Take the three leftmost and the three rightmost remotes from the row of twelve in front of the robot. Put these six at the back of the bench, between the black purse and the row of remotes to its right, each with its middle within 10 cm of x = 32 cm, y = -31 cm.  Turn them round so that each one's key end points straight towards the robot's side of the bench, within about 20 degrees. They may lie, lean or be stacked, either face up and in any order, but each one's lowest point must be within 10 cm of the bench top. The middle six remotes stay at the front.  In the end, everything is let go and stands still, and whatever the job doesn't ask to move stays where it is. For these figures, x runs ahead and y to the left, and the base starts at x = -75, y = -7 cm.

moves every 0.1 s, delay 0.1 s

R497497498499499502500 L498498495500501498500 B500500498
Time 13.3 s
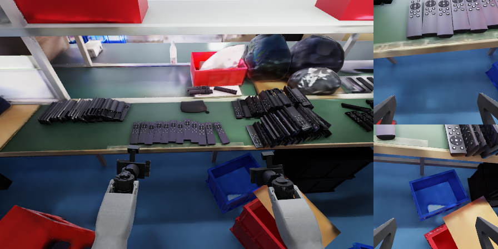C547 R587692358505565576599487504089e582656208 L444686362493561579599511500089e453656210 E500547

R494494498499498504500 L497497489500501496500
R488489495499496507500 L493495478499501493500
R485488492498496509500 L487495470499501492500
R484487489497495511500 L485496464498502490500
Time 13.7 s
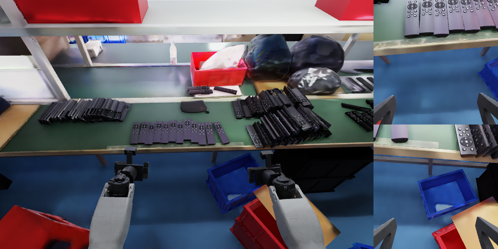C547 R581688356495567574599497510089e582656208 L443682356500561579600503497089e452656205 E500547

R483487489497494512500 L486498462498502489500
R487490492497495509500 L489499470498501492500
R488491492497496509500 L490499471498502492500
R484489491497495512500 L491499467498503489500
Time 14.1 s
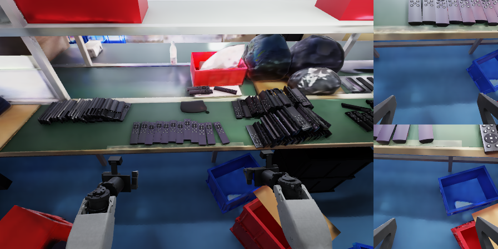C547 R574684352479568570598513517089e583656206 L439681344511562578599490494089e448654194 E500547

R486490492498496510500 L489497472499502491500
R486491492498496509500e511499497 L485502469497500493500e484492474
R483491490497494511500e513498497 L490501466496502490500e482491472
R488492491498495508500 L490499471497502492500
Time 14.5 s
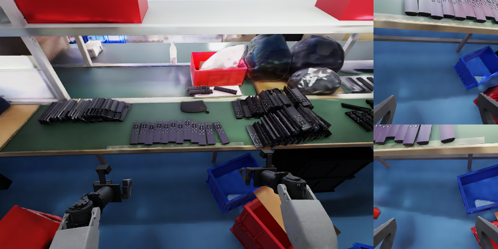C547 R566679348462565565592530524089e584655205 L436679332523560577596475490089e443652185 E500547

R487492492498495508500 L484501470497501493500
R482491490497494511500 L488500467496501490500
R485492492497495510500 L492499472497501491500
R485491491496495510500e536493501 L488502470495500491500e482487476
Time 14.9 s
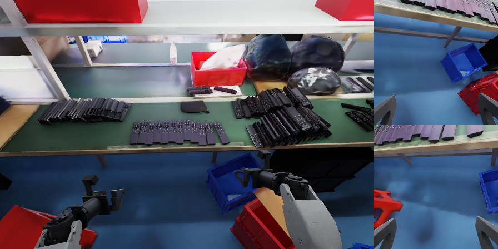C547 R558676345448561560585544530089e590654205 L430678321530559575593465490089e438648176 E500547

R482490488495493511500 L489500467494501488500e477485475
R479488486491491507500e576479516 L487500465491501489500
R484489488488491501500e587470531 L484502466490500491500
R483488490484491496500e593460548 L491500472488499492500e479485484
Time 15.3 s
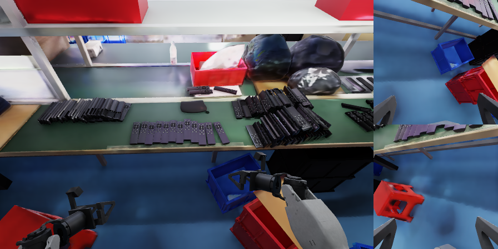C547 R550674339436559549576556532089e605650207 L425677309540562568587451494089e430642167 E500547

R481485488481489494500e595450563 L494500475487498495500e455474482
R482486487478489490500e592442574 L491500477486499501500
R484488485475488488500e586435584 L488501476484499503500e429455488
R488489485474488485500e578429591 L490501478483499504500e431455495
